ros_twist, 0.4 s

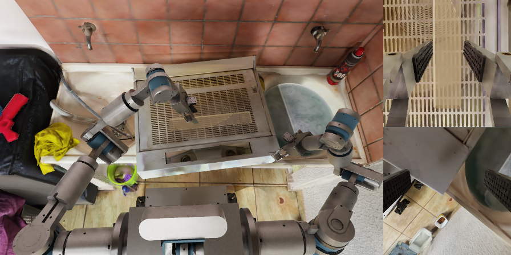R 341 -400 172, 28 4 -96, 62 -77 15, 92. L 476 -50 207, 3 -36 -93, -100 -7 0, 43. Camera 33 -8 1133, 39 -3 -92, -4 -100 1

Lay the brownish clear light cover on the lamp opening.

right_twist: {linear: {x: 0.000, y: 0.000, z: 0.000}, angular: {x: 0.00, y: 0.00, z: 0.00}}
right_gripper: {position: 0.092}
left_twist: {linear: {x: 0.001, y: -0.018, z: -0.040}, angular: {x: 0.00, y: 0.00, z: 0.02}}
left_gripper: {position: 0.074}
